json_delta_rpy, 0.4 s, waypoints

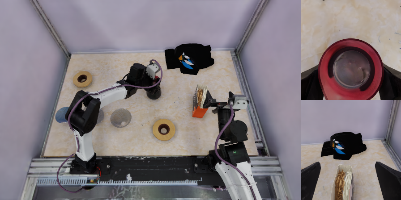R 243 -298 284, 98 -5 19, -4 -100 -7, 91. L 426 -23 99, 55 -65 -53, -76 -66 2, 72. Camera -157 -31 955, 49 3 -87, 0 -100 -4

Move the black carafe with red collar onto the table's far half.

{"right": {"position": {"x": 0.0, "y": 0.0, "z": 0.1}, "rotation": {"roll": 0.0, "pitch": -0.1, "yaw": 0.0}}, "left": {"position": {"x": 4.9, "y": -1.4, "z": -2.5}, "rotation": {"roll": -0.9, "pitch": -1.5, "yaw": 1.6}, "grip": 0.33}}
